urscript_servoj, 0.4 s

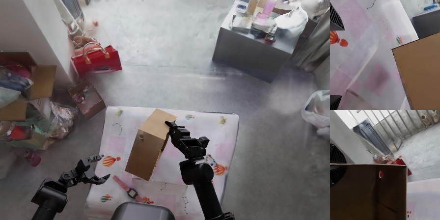R joints -12 -12 22 -102 -136 -10 -40, 562 -36 290, 71 56 -44, -64 25 -72, 3. L joints 21 40 -1 -99 11 8 -43, 367 255 136, 49 -64 -59, -80 -60 0, 94. Camera 78 -49 1401, 45 2 -89, 8 -100 1
servoj([-0.2124, -0.2133, 0.3768, -1.7869, -2.3750, -0.1731, -0.7036]) # right
rq_move(246) # right
servoj([0.3581, 0.6984, -0.0151, -1.7358, 0.1927, 0.1386, -0.7489]) # left
rq_move(0) # left

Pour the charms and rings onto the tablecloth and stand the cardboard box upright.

servoj([-0.1156, -0.1256, 0.4011, -1.7454, -2.4032, -0.2178, -0.3863]) # right
rq_move(255) # right
